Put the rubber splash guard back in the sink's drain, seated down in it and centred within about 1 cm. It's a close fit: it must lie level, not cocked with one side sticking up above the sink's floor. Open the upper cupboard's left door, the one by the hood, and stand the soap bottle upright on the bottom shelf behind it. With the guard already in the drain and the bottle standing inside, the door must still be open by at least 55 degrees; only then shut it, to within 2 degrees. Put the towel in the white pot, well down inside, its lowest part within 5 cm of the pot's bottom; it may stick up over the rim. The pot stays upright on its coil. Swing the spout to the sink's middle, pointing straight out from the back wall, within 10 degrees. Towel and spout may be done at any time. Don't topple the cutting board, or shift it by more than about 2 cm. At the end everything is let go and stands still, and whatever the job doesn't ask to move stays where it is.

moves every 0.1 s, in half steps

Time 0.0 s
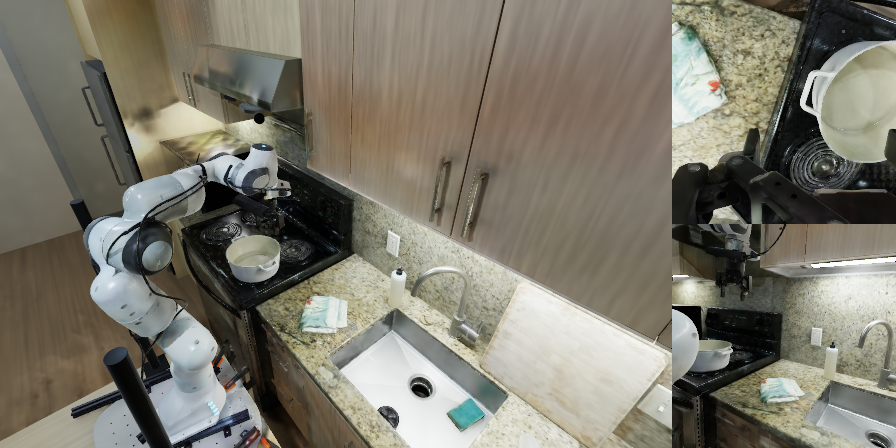C533 R434678513491599510417487554087e383611401

R523510483493506494500
R543522464488512488500
R564532448484518485500
R574536441482520484500
R575536438486522489500
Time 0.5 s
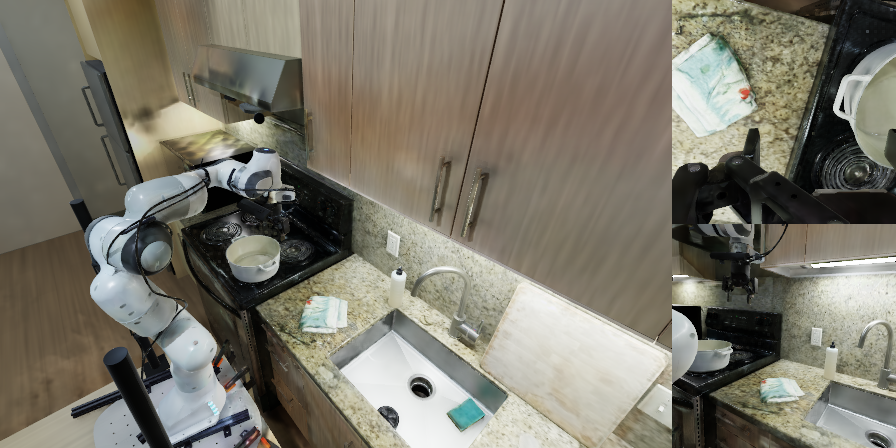C533 R442682507497600503420496560087e383611401

R575536440488522494500
R575536440493524499500
R578538441496524500500
R578540441496524500500
R577540443497524499500
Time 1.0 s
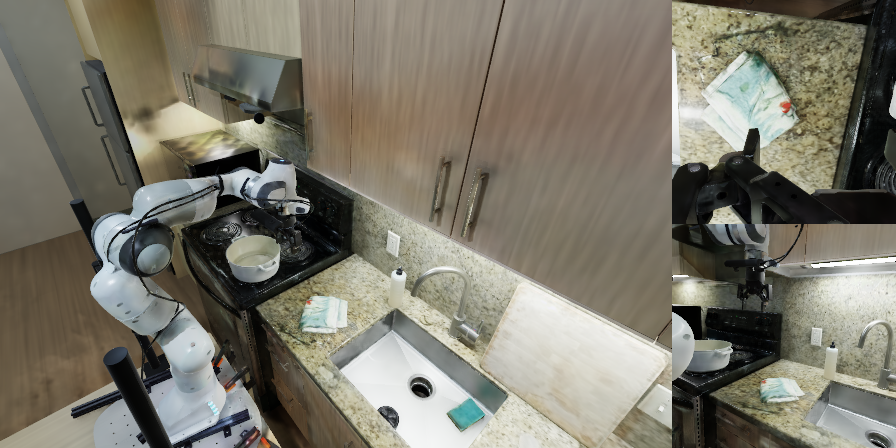C533 R455689496496600498429499571087e384610402

R575540444497524499500
R574540445497524499500
R574540445497526499500
R574542445497526499500
R575542444497526499500
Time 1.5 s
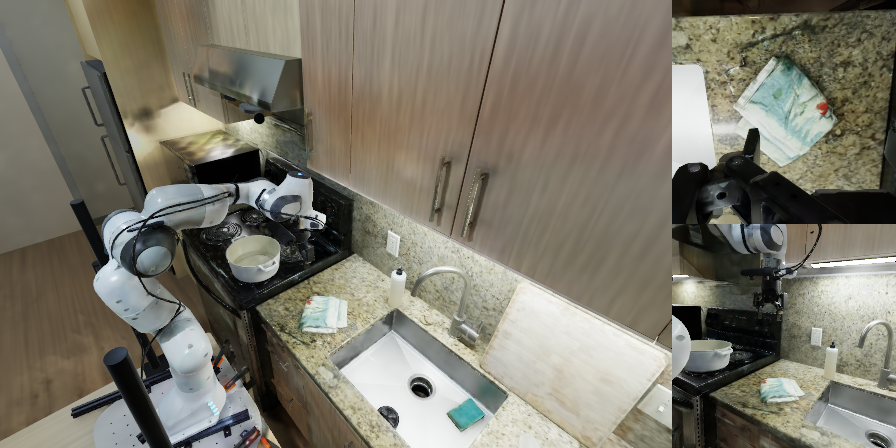C533 R468696485494600497441499580087e387610403

R575544444496526500500
R575544444496528500500
R575546444497528499500
R574546445497528499500
R573546443497528499500
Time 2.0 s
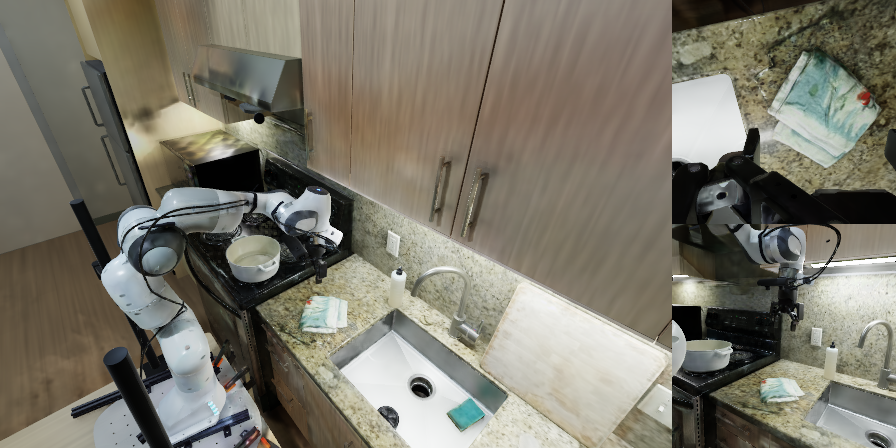C533 R480704475492600497455499589087e392610406

R573546443497528499500
R574548445497530499500
R574548445497530499500
R574550445497530499500
R573548448497532499500
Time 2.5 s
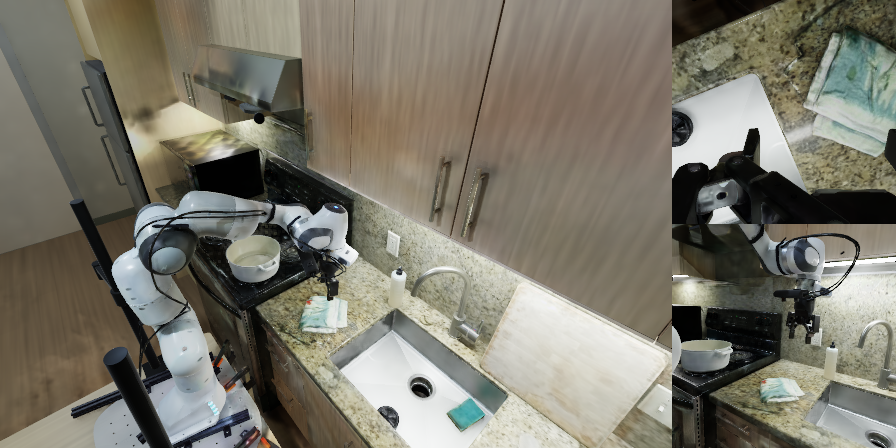C533 R492714465490599498471499596087e399611409

R573548448497532499500
R573548450497532499500
R577548452499534498500
R577548452499534498500
R576550455500536500500
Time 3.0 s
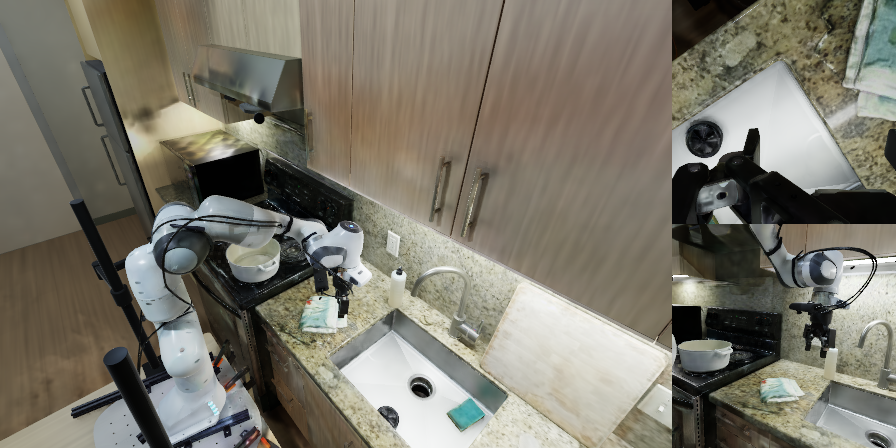C533 R504723454490599499491501600087e407612412

R574552456500538500500
R575554458502538499500
R575556458501540497500
R573556459501540497500
R573558459501540497500
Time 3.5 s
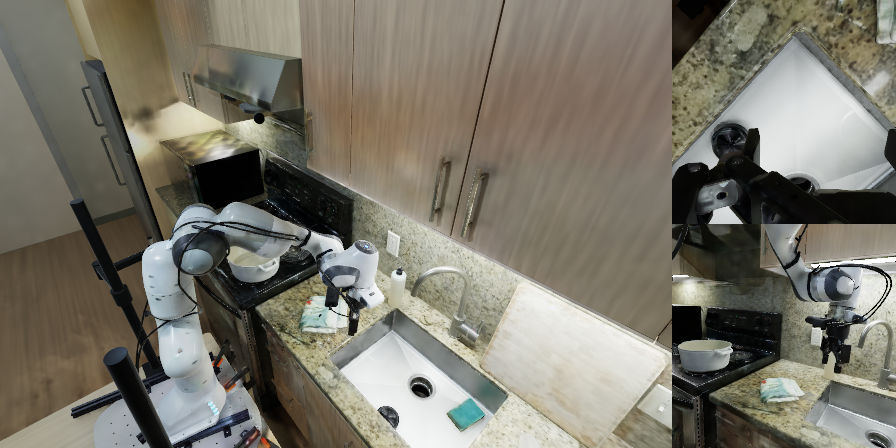C533 R515734445490600501514501599087e417616415

R571560459501542497500
R571562459501544497500
R571564459501544497500
R571566459500546496500
R570566460497546495500
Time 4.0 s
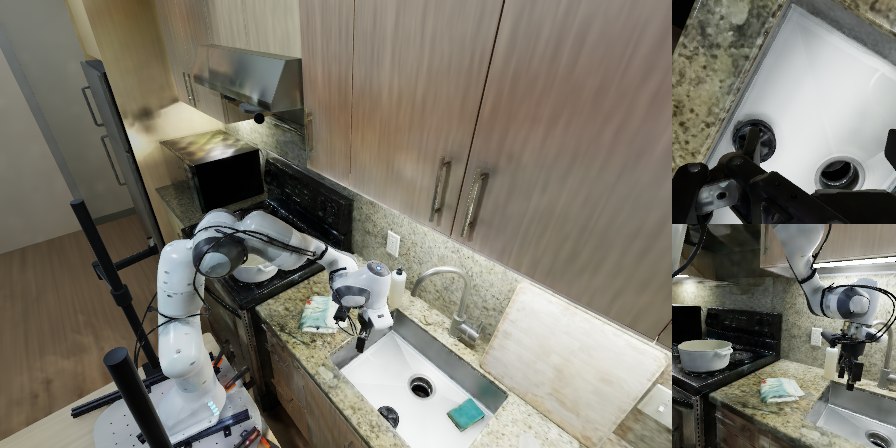C533 R525746436492600503539500592087e428621417

R567568459497548495500
R566570462497548495500
R564574463497550495500
R563576461497552493500
R562578462495554494500
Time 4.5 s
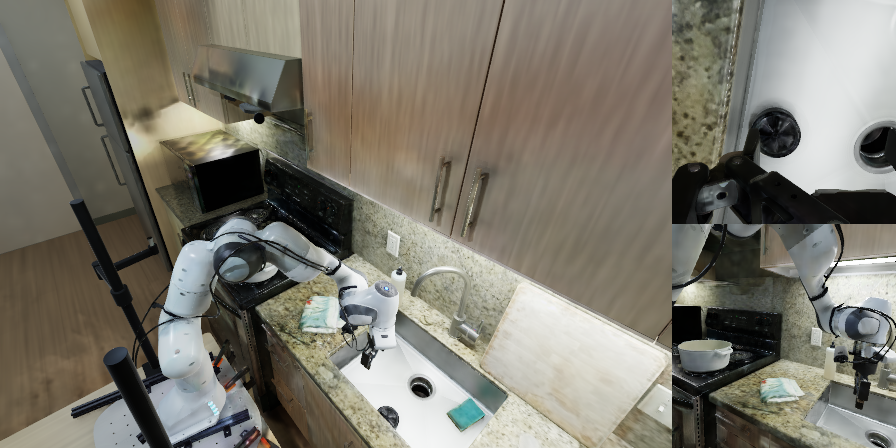C533 R534760429496600502565501576087e438628420

R560580463494554492500
R557580466494556492500
R553582468492556493500
R548582471489556492500
R547582473489556492500
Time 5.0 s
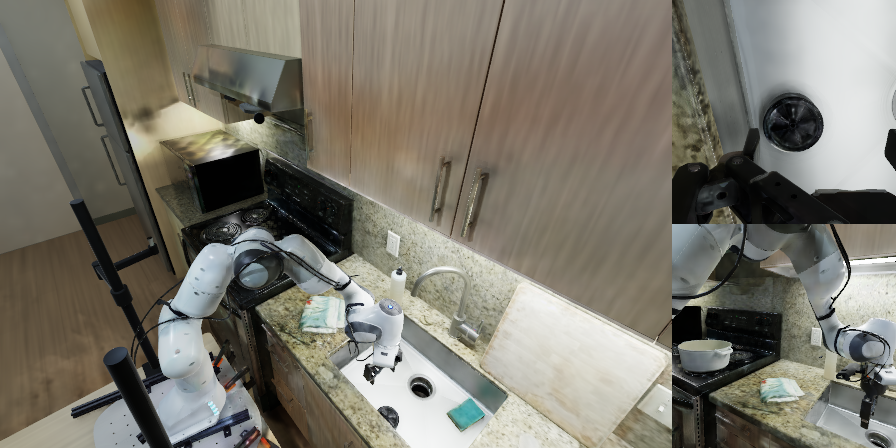C533 R541775422500600498587501550087e447637424

R543582479488556493500
R540582481488556493500
R537580485486556493500
R535580485484556494500
R531556490488540494500
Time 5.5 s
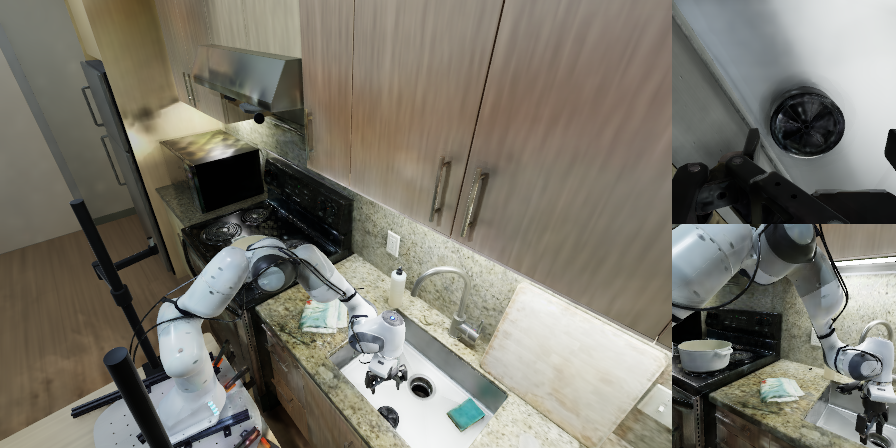C533 R544790419500600490598502518087e454649431

R527552492488536494500
R523546493488534494500
R521542492489534496500
R518532496492524497500
R516528497493522499500
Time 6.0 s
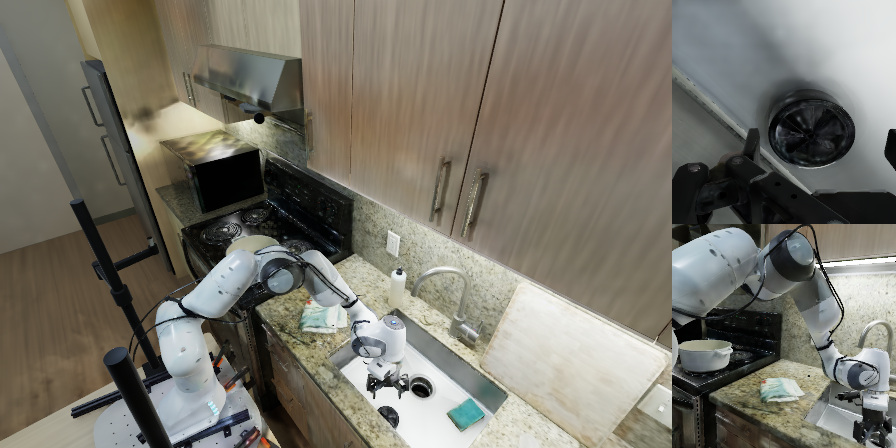C533 R546798418499599484600500499087e457658436

R512522497493520499500
R510520498494520501500
R506518499494518501500
R506518499495518503500
R506518499495518503500
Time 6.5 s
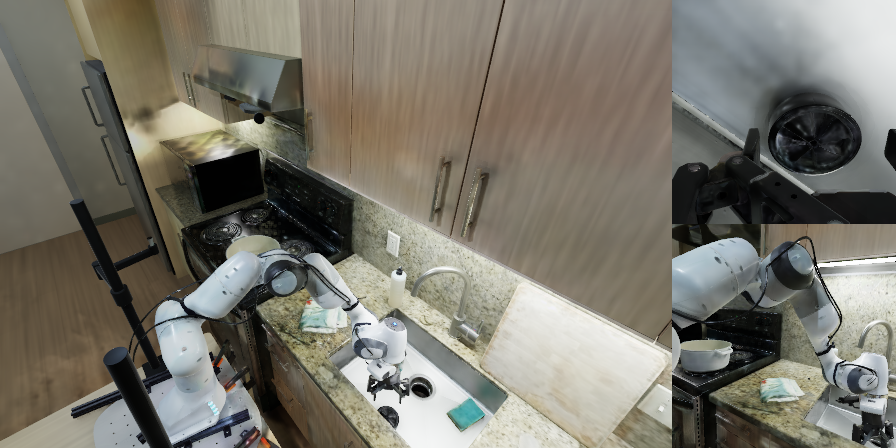C533 R547802417498598481599500489087e458662438

R506518499495516503500
R506512499496512502500
R504508500498508501500
R505502502498506501500
R504498503
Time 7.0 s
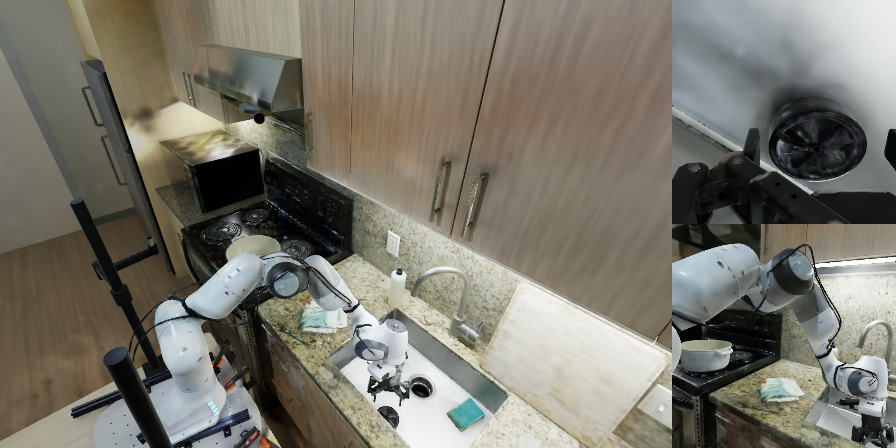C533 R547805417497598480599500484087e459665439

R504496503
R503496501
hold
hold
hold
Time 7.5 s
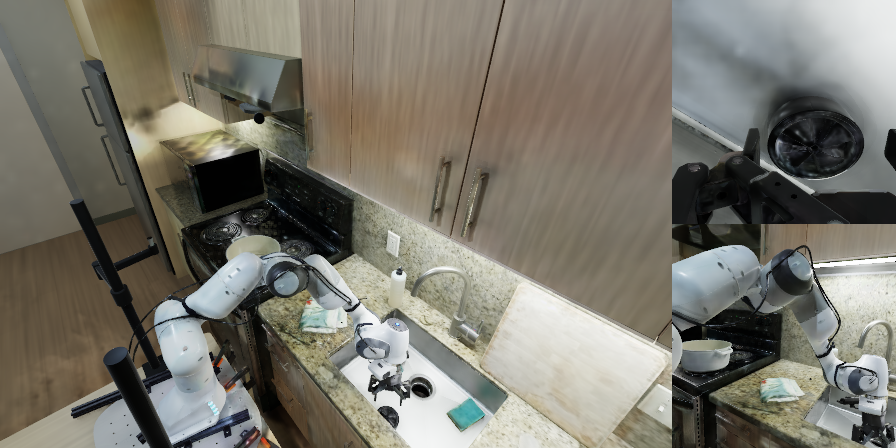C533 R548804417496598479598500482087e459666440

hold
hold
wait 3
R502528504
R504554505
R504554505
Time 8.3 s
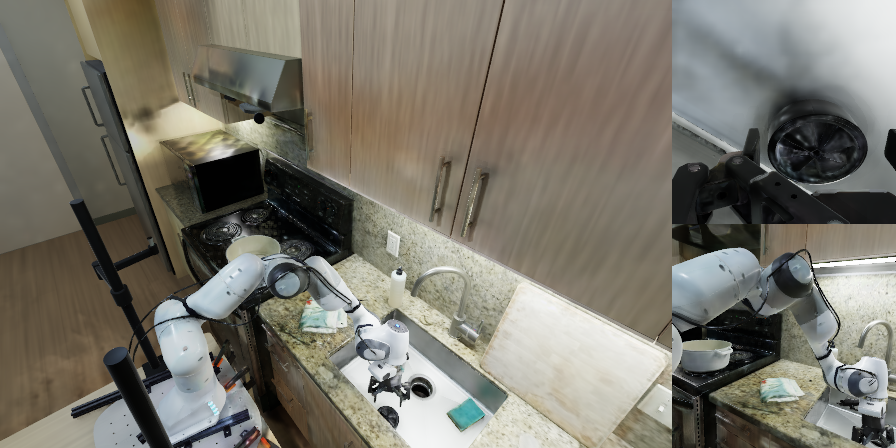C533 R547807417496598479598500482087e459668440

R506560493
R507556483
R511546481
R510530475505500496500
R510518475506498495500
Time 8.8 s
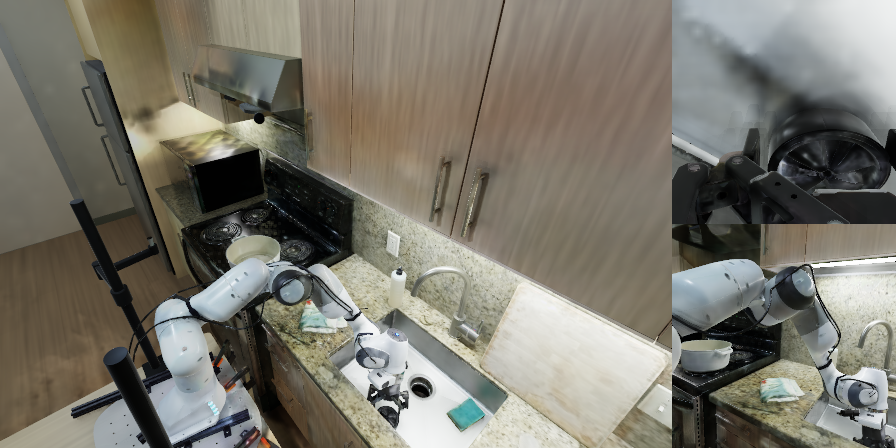C533 R546815413494597477598501481087e461675440

R509510476507498497500
R507506481507496497500
R504504485507496497500
R503504488507496497500
R498504487507496497500
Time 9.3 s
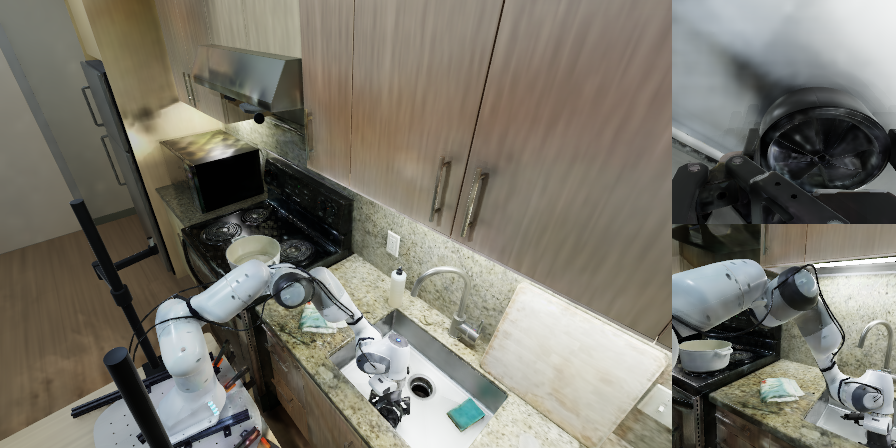C533 R547816408494597477598501480087e463675438

R498504486507496497500
R498504490505496497500
R498504496505496497500
R498504501505494497500
R497504504505494497500
R497504504505494497500
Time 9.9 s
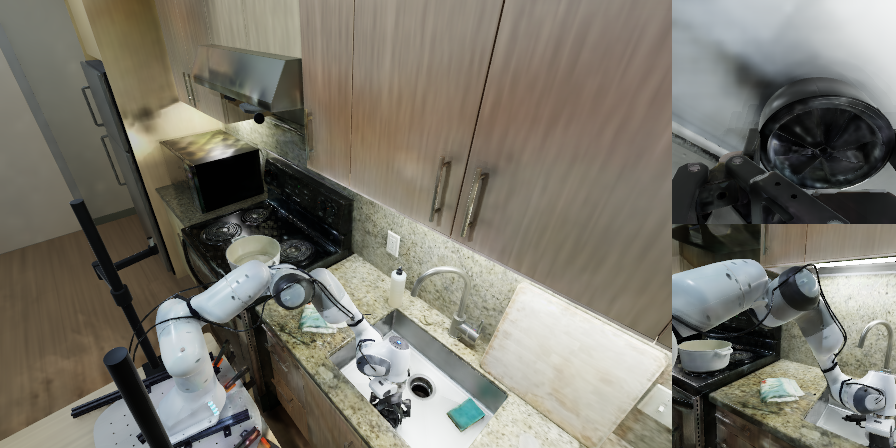C533 R547816407495597477598501481087e463675437

R497504504505496497500
R496502502505496497500
R496498500
R496494500
R496490502
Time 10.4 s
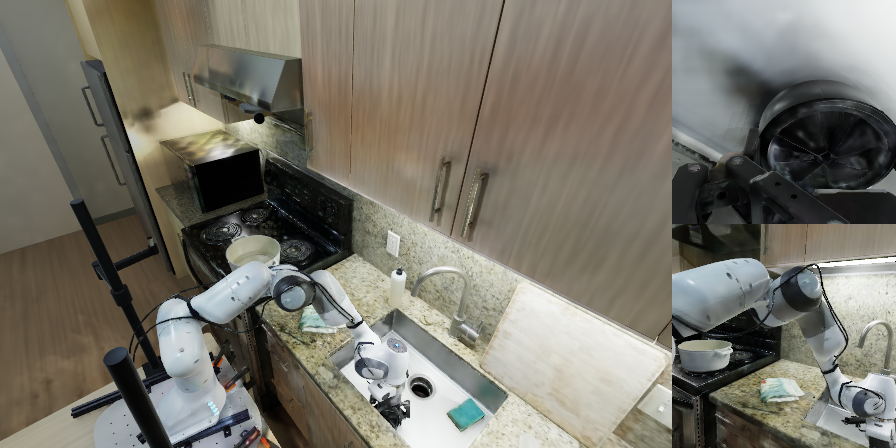C533 R547817406496598479598500483087e464675436

R498490505
R498492505
R496496502
hold
R496502497
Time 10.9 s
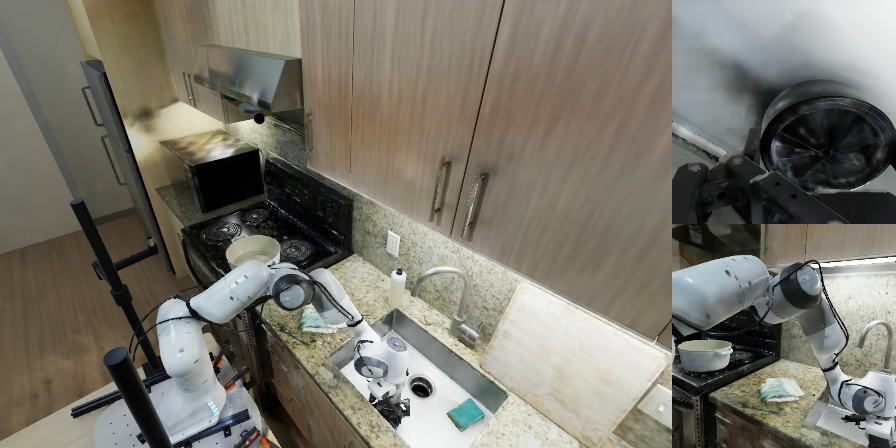C533 R547816407497598480598500483087e463673436

hold
hold
hold
R501502497498500501460
R501502497498500501460
R499502498498500501460
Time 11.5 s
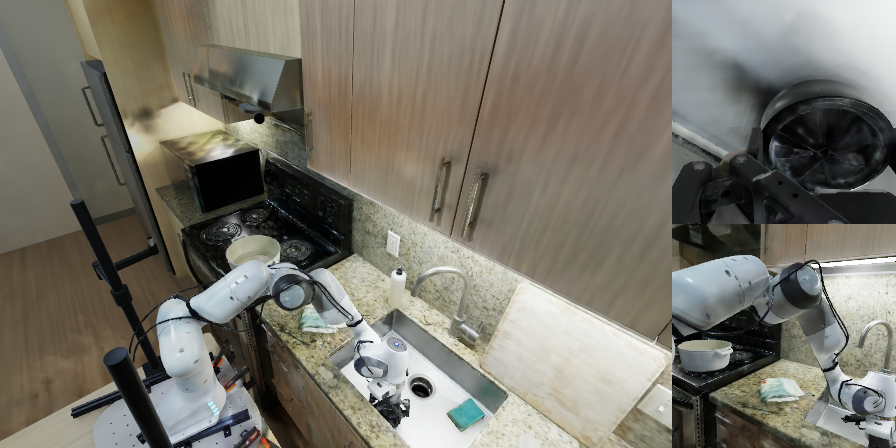C533 R547816407497598480598500483084e463673436

R499502498498500501460
R499502498498500501460
R502502499
R502502499
R502502499
R502502499
R505462502498494501490
R510424506498486501490
R518422516500472500490
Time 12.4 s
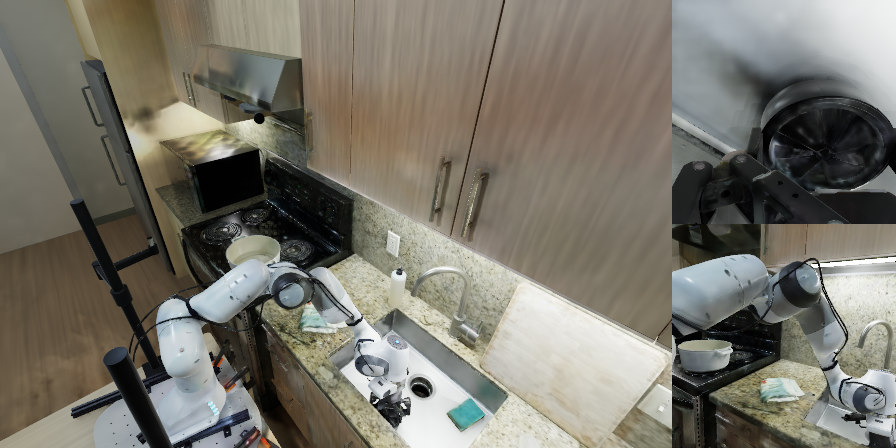C533 R548813407497598478599500487084e463672436

R523430525503460501490
R520454528503452501490
R519476526503448501490
R521490530503446501490
R528494531504446498490
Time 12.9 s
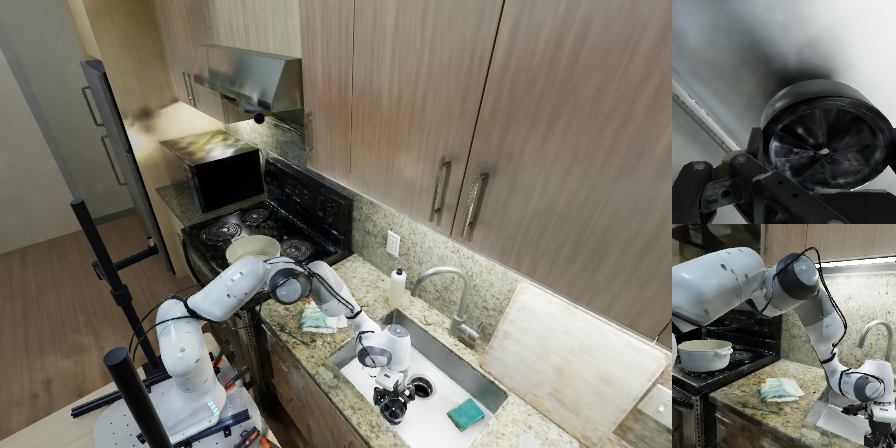C533 R552807412502597477599502517084e461668436

R533494533505444497490
R539494530505444497490
R543492530507444497490
R548490530507446497490
R548490530507446497490
